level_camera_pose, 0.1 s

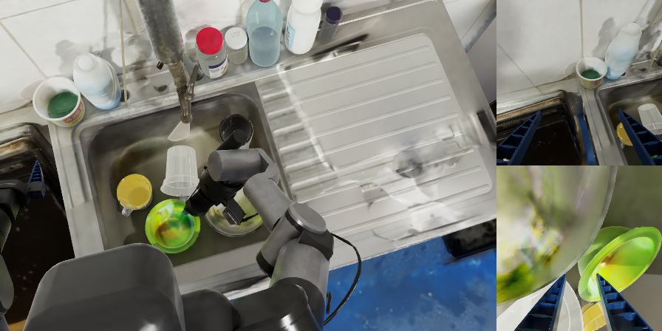R -152 1375 293, -46 87 -15, -46 -38 -80, 40. L -475 1047 299, -9 57 82, 100 3 8, 101. Camera 1433, 0 96 28, 100 0 0
R462844323454587485454462420040 L381762325491557582600503508101

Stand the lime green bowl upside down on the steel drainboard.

R460846323453587485453461420035
